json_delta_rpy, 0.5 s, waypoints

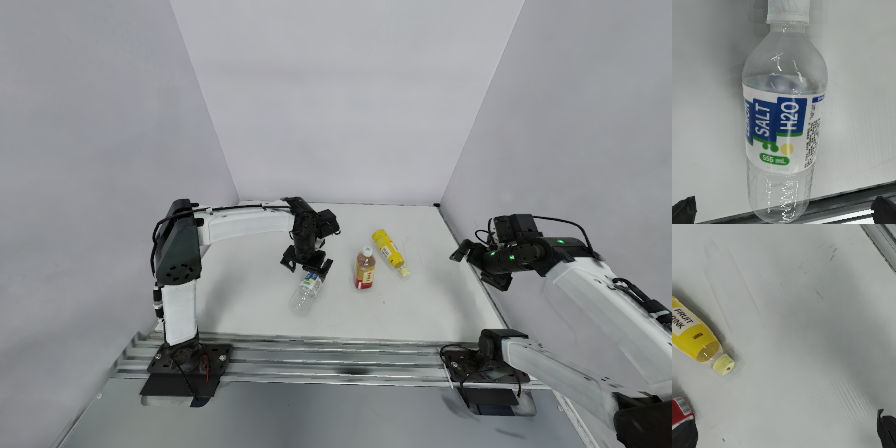R 212 -386 179, 50 5 -86, -49 -81 -33, 101. L 216 102 124, 1 1 -100, -33 -94 -1, 102. Camera -174 13 676, 75 0 -66, 2 -100 1

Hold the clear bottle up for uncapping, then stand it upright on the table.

{"right": {"position": {"x": 0.1, "y": 0.0, "z": 0.0}}, "left": {"position": {"x": -5.9, "y": -0.1, "z": 1.1}, "rotation": {"roll": 0.6, "pitch": 1.0, "yaw": -1.2}}}
